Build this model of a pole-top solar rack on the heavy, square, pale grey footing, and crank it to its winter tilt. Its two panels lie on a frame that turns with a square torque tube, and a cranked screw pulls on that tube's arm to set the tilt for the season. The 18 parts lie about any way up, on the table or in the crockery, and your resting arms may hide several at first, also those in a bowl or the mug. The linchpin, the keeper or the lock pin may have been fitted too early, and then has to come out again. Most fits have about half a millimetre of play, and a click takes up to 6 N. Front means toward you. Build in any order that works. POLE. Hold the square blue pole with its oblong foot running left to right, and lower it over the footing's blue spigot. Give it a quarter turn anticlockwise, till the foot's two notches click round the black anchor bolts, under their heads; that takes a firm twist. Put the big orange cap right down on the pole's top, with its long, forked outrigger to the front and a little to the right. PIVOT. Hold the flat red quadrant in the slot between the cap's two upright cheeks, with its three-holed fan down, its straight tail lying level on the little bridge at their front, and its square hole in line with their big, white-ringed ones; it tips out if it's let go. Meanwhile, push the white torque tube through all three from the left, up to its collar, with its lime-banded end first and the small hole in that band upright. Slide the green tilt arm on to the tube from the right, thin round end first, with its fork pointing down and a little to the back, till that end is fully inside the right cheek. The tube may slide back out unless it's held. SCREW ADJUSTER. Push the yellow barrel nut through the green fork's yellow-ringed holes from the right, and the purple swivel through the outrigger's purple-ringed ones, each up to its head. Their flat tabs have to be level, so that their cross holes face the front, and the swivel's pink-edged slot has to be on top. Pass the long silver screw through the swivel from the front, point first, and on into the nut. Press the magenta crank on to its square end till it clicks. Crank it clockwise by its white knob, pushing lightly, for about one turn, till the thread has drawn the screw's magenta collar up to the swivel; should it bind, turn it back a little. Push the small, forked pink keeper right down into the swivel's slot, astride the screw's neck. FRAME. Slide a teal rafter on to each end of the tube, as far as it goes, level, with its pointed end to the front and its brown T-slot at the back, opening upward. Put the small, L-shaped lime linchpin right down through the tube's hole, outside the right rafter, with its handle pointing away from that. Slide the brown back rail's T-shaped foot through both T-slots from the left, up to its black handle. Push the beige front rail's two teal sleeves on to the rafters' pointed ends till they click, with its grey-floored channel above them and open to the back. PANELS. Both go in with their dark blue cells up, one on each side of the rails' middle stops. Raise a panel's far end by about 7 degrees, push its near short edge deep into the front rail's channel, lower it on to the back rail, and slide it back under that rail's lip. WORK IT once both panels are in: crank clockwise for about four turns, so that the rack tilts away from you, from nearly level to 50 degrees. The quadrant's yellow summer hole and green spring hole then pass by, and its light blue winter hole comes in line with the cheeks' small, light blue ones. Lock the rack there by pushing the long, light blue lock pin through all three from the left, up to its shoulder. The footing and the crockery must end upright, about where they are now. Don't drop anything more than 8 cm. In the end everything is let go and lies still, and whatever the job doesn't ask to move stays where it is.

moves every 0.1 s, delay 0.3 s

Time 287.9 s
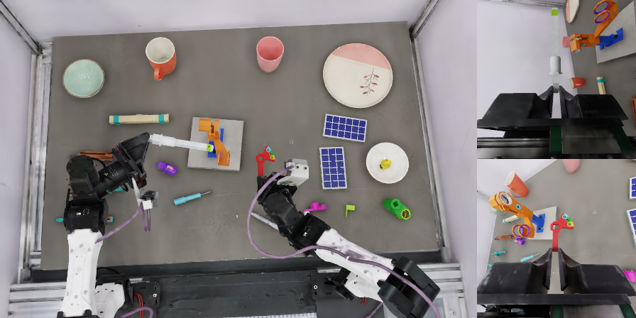C575 R512829328474543587587548502012 L444792340576521562488598482013

R476457511505500528490 L489505510509501496490
R477459511505499528490 L489505509508501496490
R477460511504499527490 L489504508508500497490
R477460511504499527490 L489503508508500497490
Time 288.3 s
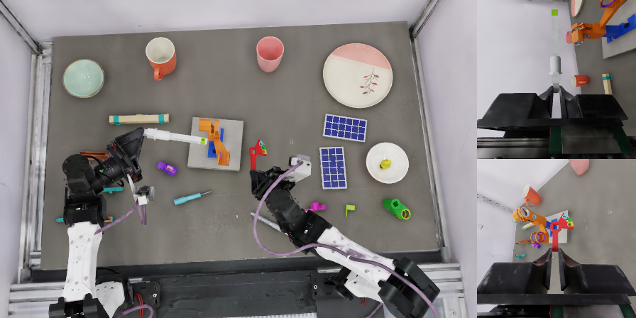C575 R508823330469537587578563501012 L441794344576516563490599487013

R477459510504499527490 L489504507508500497490
R478458510505499527490 L489506507507500497490
R479459510505499527490 L488506507506500497490
R480458510505499527490 L489505506506500497490
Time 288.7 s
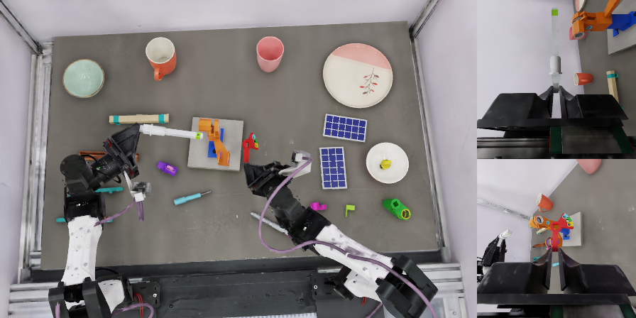C575 R504817332464530588564577500012 L437797347576510565492599493013

R480458510505499528490 L489504506507500497490
R480457508505499528490 L489506505506500497490
R479456507505499528490 L489506505506500497490
R480456507505499528490 L488506505506499498490
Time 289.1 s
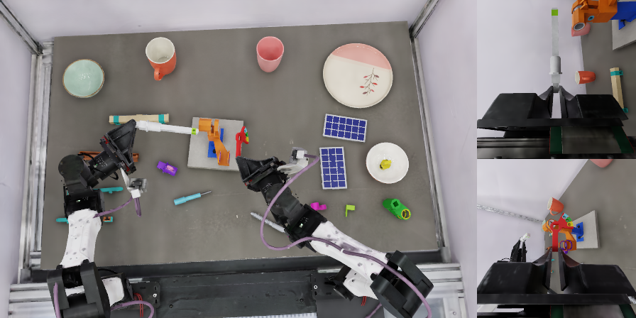C575 R499811335460523589549587499012 L434800350576505565495600498013

R480456507505499528490 L488507505506499498490
R482458507505499527490 L486510506506499498490
R483459506505499526490 L484514507505499498490
R480458506506499525490 L481520511503498499490
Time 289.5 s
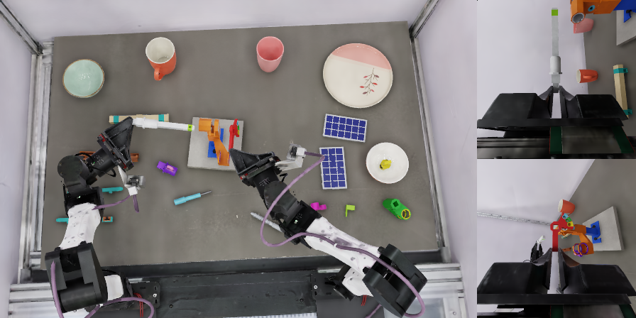C575 R494804338459514590529596498012 L431803354576501565497600503013

R478457507506499524490 L480523513502498499490
R482462504506499519490 L484515510502498500490
R480470504506498515490 L494510509502498500490
R480477504506498511490 L502504507503498500490
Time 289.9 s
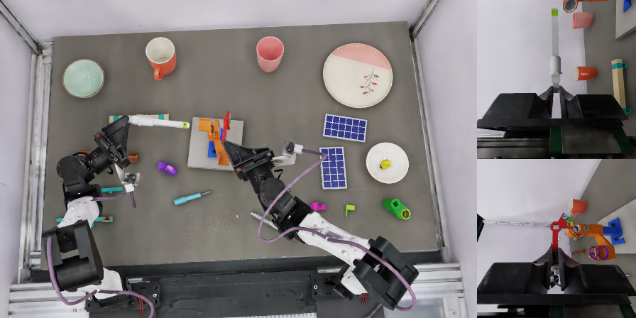C575 R489799342459507591512599498012 L427811357575499566498600504013

R479481504506497509490 L505502507503498500490
R485488501505497507490 L506503506
R491491497504497506490 L507500504
R495490495504497506490 L505496502502498500490
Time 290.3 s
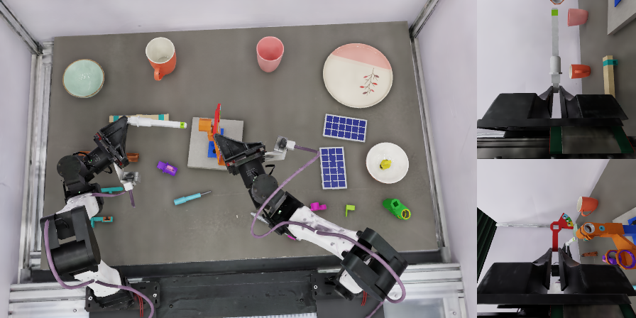C575 R484797344459503591505600499012 L426816358575499566499600502013

R495492495504497505490 L504497501
R496495494503497504490 L503498500500498499490
R496499494502497503490 L504499499
R496501494502497503490 L504499499500499499490
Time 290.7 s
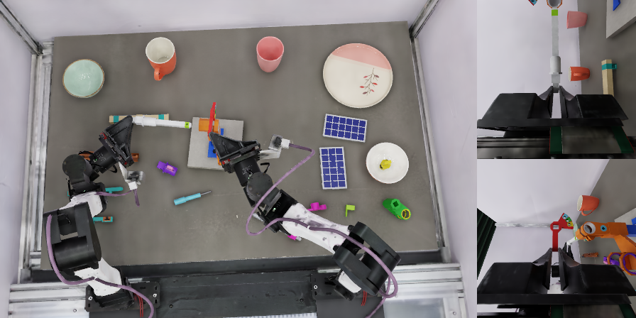C575 R482798345459502591504600500012 L429817359575499566499600502013

R496501493502497503490 L503499498
R497501493502497502490 L501499498
R498499493502497502490
R498497492502497503490
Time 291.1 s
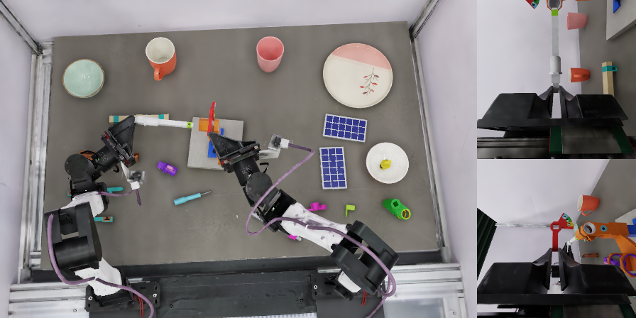C575 R481799346459501591503600500012 L430817359576499565499600502013

R498497492502497503490
R498498492502497503490
R498498493502497502490
R498497495501498502490 L500498500
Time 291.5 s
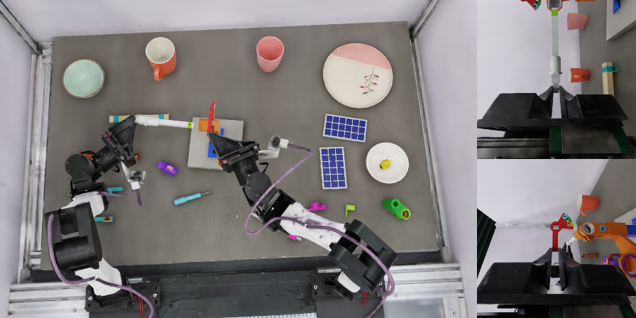C575 R481800346459501591503600500013 L430817359575499566499600502013

R498496497 L500497500
R498497498 L500497500
R499498499 L500498499
L500498499
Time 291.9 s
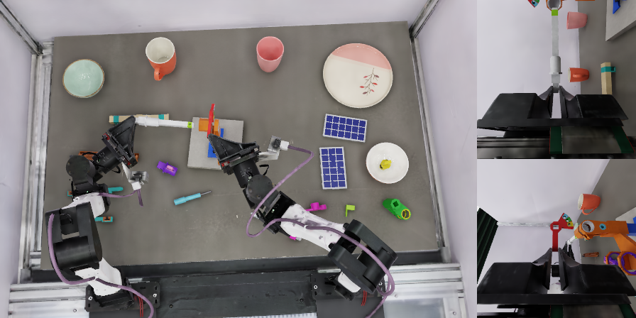C575 R481799344458500591502600501013 L430817359575499567500600502013

hold
L500498500
hold
hold
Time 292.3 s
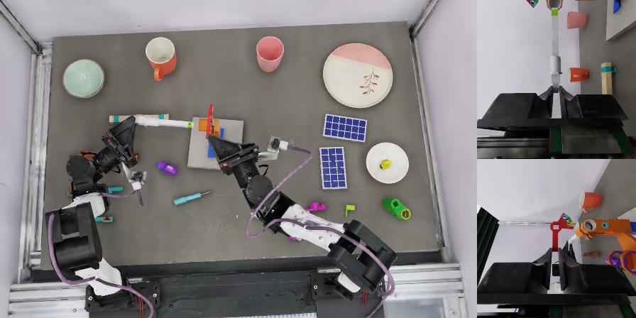C575 R481799344457499590501600501013 L430817359575499567500600502013

hold
R502501500500501501490
R504503500500501502490
R504506500
R503508500499501501490
R502508501
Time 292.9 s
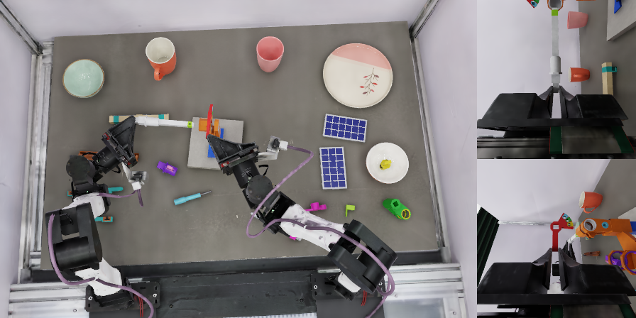C575 R481799344457499590501600501013 L430817359575499567500600502013

R502507501
R502506501
R501506502
R501505502
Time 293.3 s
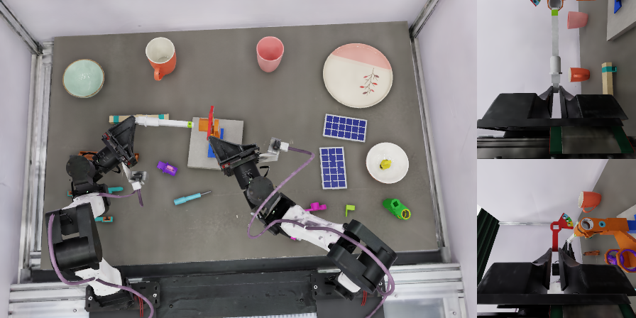C575 R481800344457499590500600501013 L430817359575499567500600502013

R501505502
R501505502
R501506502
R500506502
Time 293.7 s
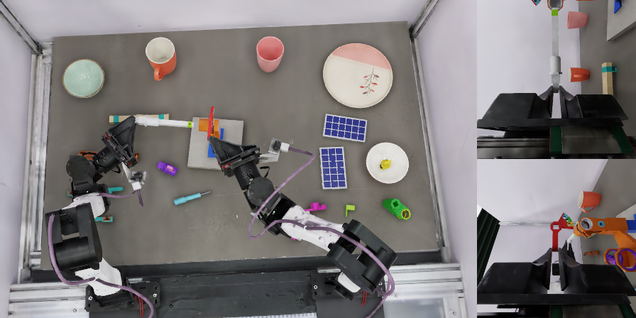C575 R481801343457499590499600501013 L430817359575499567500600502013

R501504501
R501501501
hold
hold
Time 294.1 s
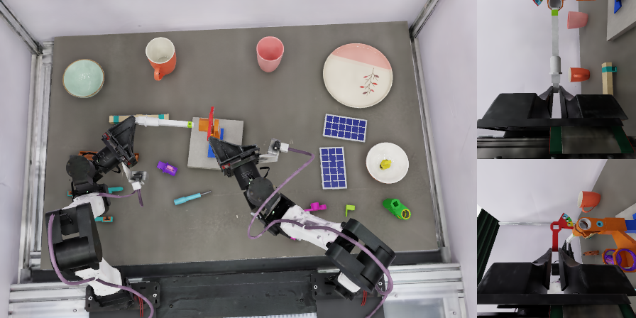C575 R481802344457500590500600500013 L430817359575499567500600502013

hold
R501500501
R502501501500501500490
R502501501
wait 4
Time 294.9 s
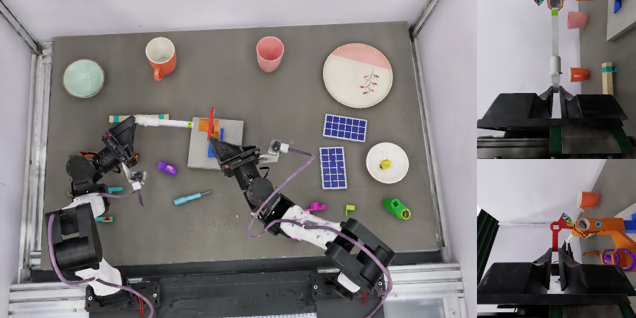C575 R481802344457500590500600500013 L430817359575499567500600502013

hold
R500502500
R500503500
R500505500
R500507501
R499509501
R499508501
R499505500
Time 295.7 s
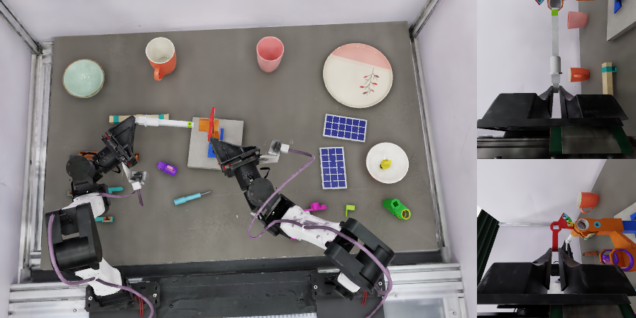C575 R482803344457500590500600500013 L430817359575499567500600502013

hold
hold
hold
hold
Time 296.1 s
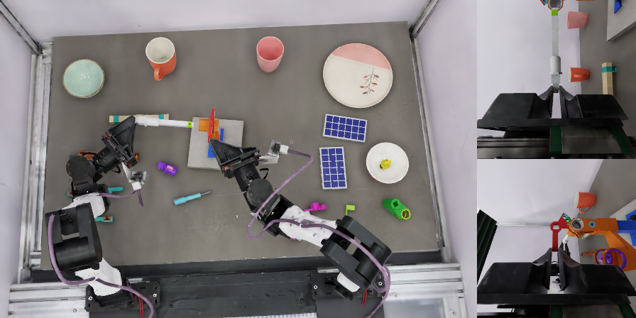C575 R482806344457500590500600500013 L430817359575499567500600502013

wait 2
R500503500
R500505500501500501490
R500507501
R500509501
R501508501500500500490
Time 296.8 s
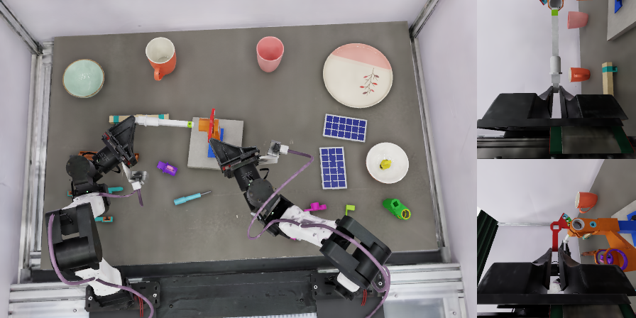C575 R481805344457499590500600501013 L430817359575499567500600502013

R501506501
R501504501
R501503501
hold
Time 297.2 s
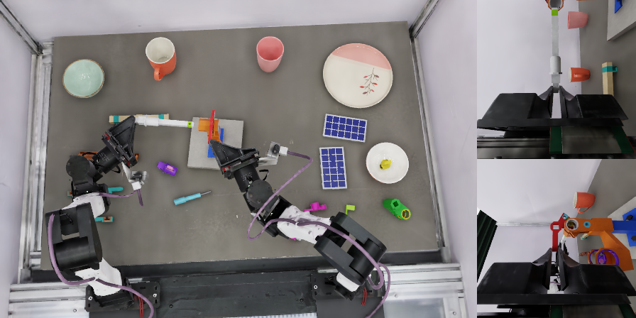C575 R481809344458499591500600500013 L430817359575499567500600502013

hold
hold
hold
hold
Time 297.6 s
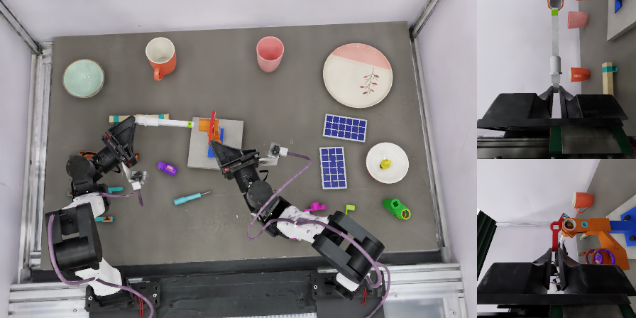C575 R482810344458499591500600501013 L430817359575499567500600502013

hold
R500502500
R499504500501500501490
R499507500
R499509500500500500490
R500509499
R500506499
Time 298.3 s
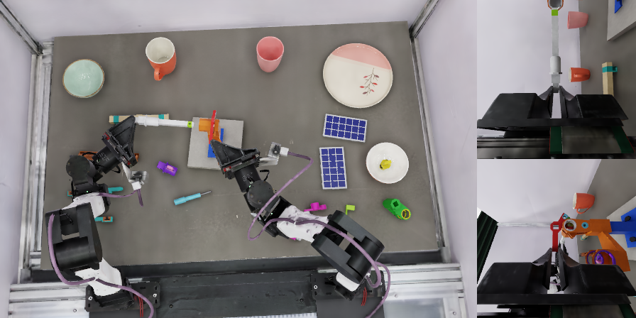C575 R482811344458498591499600501013 L430817359575499567500600502013

R500504500500500500490
R499504500
hold
hold
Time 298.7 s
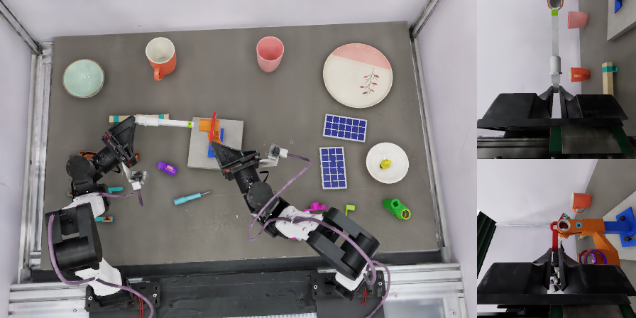C575 R482814344458499591500600501013 L430817359575499567500600502013

hold
R500502500
R500504500501500501490
R500507500500500500490
R500509500
R500508500
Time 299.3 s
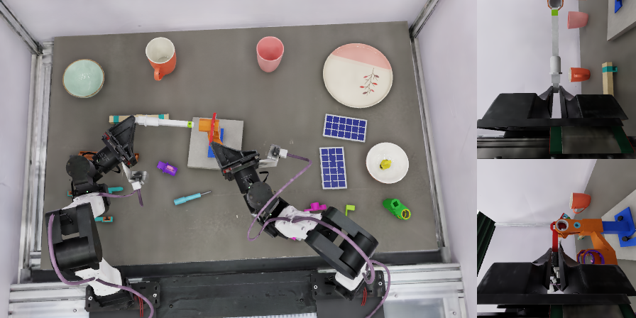C575 R482814344458499591500600501013 L430817359575499567500600502013

R500504500
hold
hold
hold
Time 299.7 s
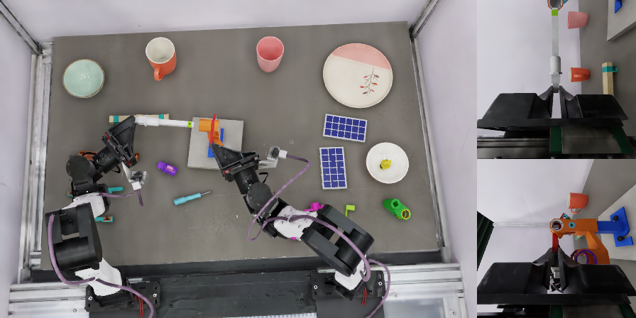C575 R482817344458500591500600500013 L430817359575499567500600502013

hold
hold
hold
L502501501498499500490
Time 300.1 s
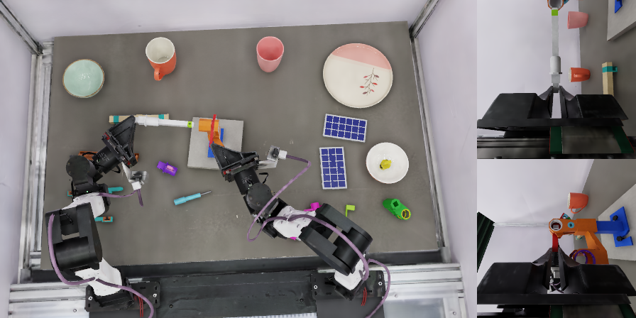C575 R482817344458499591500600500013 L430817359575499567500600502013

L504503502497498501490
R499500499 L510501501497498501490
R498500498 L514497500
R498500498 L516495499
R498500498 L515496498
R498500498 L511499498
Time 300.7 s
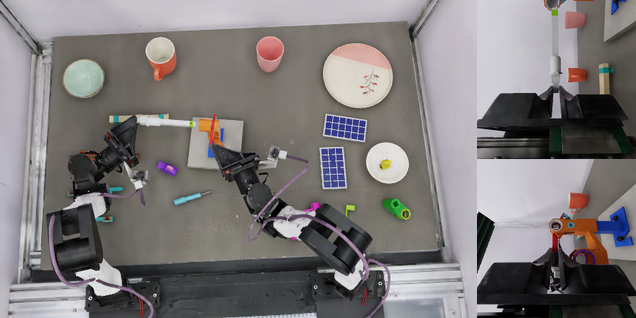C575 R482817344458499591500600500013 L432818360574501567500600499013

R498500498 L509500497
R498500498 L508500496501499500490
L509500495
L510500494500500500490
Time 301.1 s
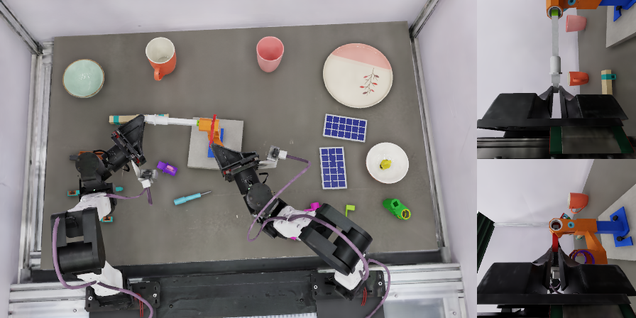C575 R482817344458499591500600500013 L437817360574501567499600499013

R499501499 L508500494
L505500494
L502501494
L501501494
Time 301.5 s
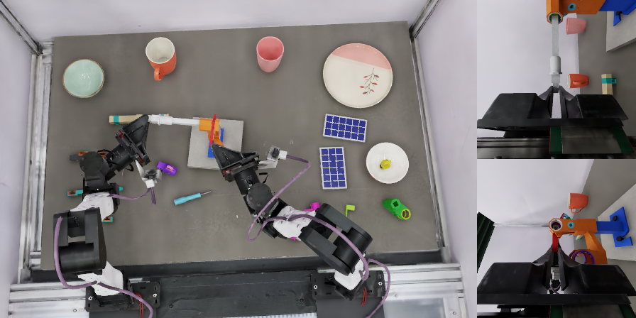C575 R482817344458499591500600500013 L439817360575501566499600500013

L501501494
L501501494
L501501495
L501500497
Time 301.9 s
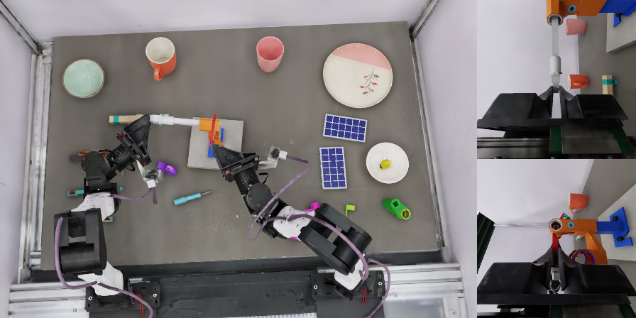C575 R482818344458499591499600501013 L440817360575501567499600500013

hold
hold
hold
hold
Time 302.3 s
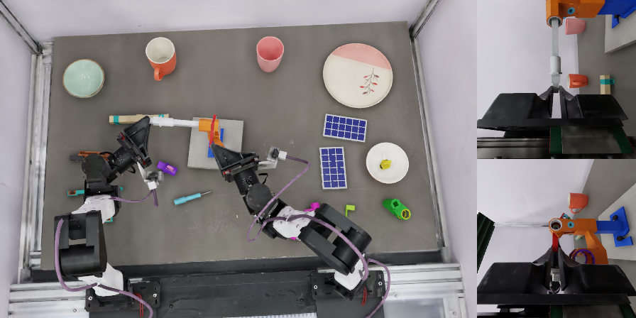C575 R482818344458499591499600501013 L440817359574501567499600499013

hold
R499500500500501499490 L503499500
R498500500 L505499500500501499490
L505500500
L503500500
hold
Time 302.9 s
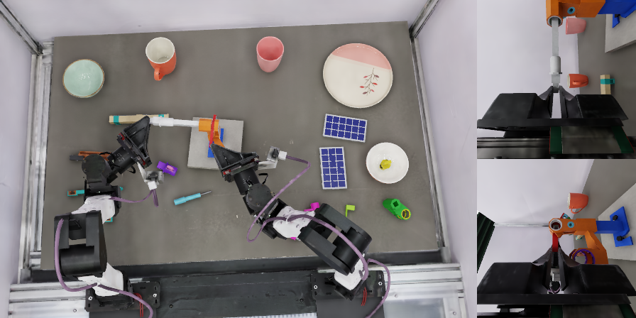C575 R482818344458499591499600500013 L440817359574501567499600500013

hold
hold
hold
L500502501
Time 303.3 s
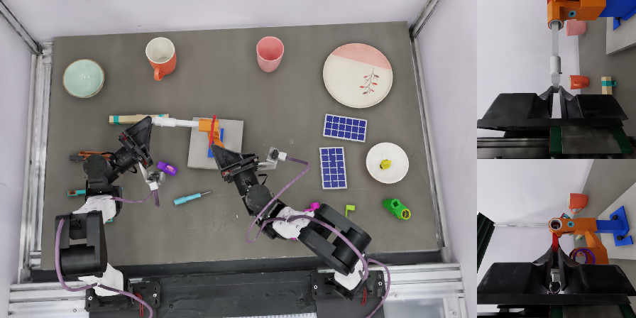C575 R481818344459499591499600500013 L441816359575501567499600500013

hold
hold
hold
hold
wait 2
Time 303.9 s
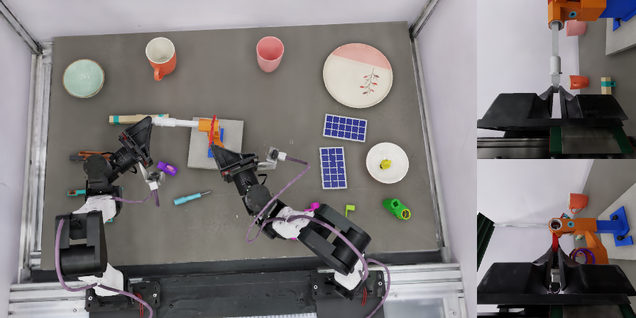C575 R481818344459499591500600501013 L441817359575501567500600500013

L501501500
L502501501
L504501500
L504501500
L505501500
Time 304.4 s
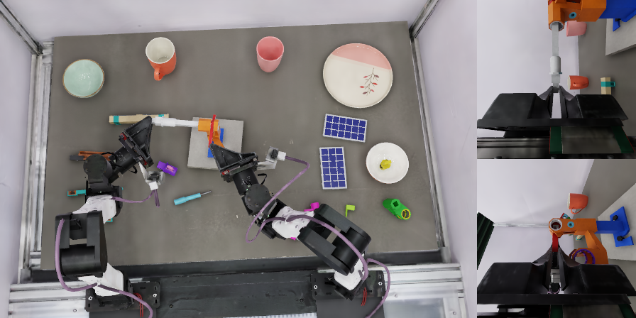C575 R481818344459499591500600501013 L441817359575501567500600500013

L506501500
L508501499
L510501499
L510501498
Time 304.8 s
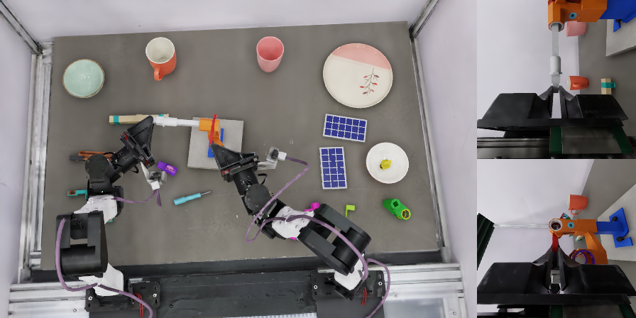C575 R482817344460499592500600501013 L442817359574501567500600499013

L507500498
L504500499
L503500499
L503500498
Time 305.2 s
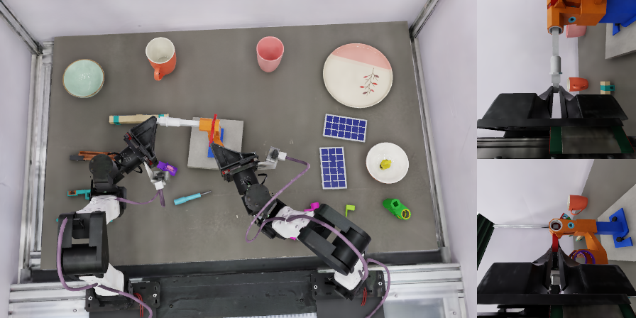C575 R482817344461499592500600501013 L444817359574501567500600499013

L503500498
L503500498
L503500499
L502500499
L502500499
L502500499
L502500499
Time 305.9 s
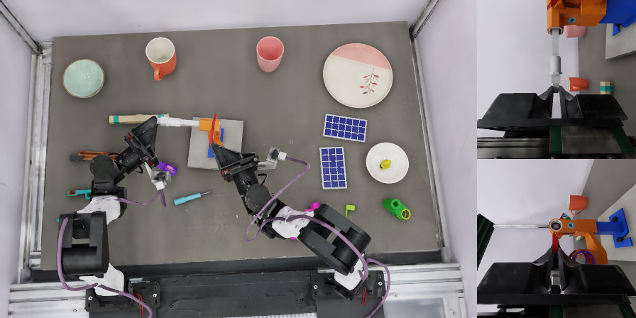C575 R482817344460499592500600501013 L445817359574501568500600499013

L502500499
L502500499
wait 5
L505500499
L508499500500499500490
L508500500
L510499499
L512499497500502500490
R502500501 L507499498
R502500501 L502499499
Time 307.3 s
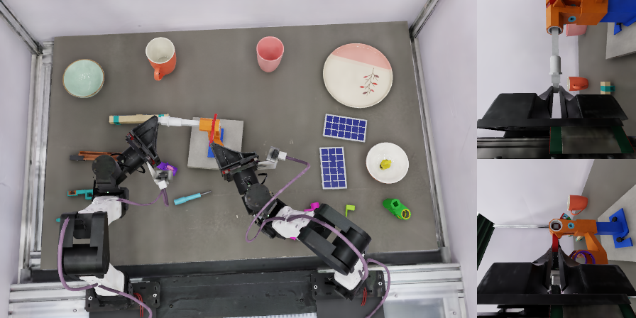C575 R481817344459499591500600501013 L447817359573501568499600499013

R502500501
R502500501 L498499499
R502500501 L496499500
R502500501 L496499500
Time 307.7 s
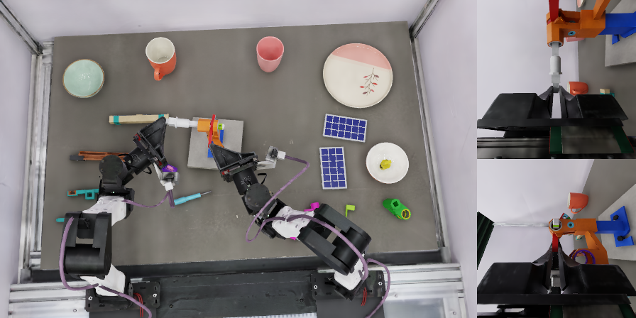C575 R481817344459499591500600501013 L451817359574501567499600499013

R502500501 L495500500
R502500501 L495499500
R502500501 L496499500
R502500501 L496500500
R502500501 L496499500
R502500501 L497499500
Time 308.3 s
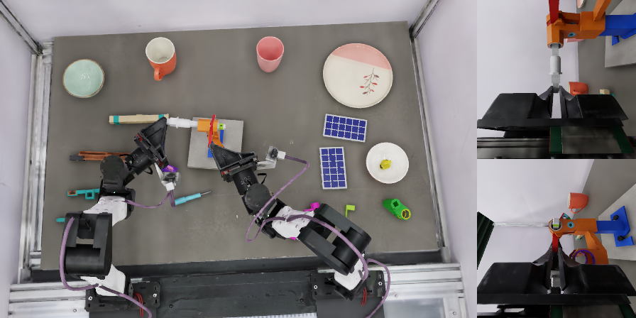C575 R481817344459499591500600501013 L451817359574501567499600499013

R502500501
R502500501
R502500501
R502500501
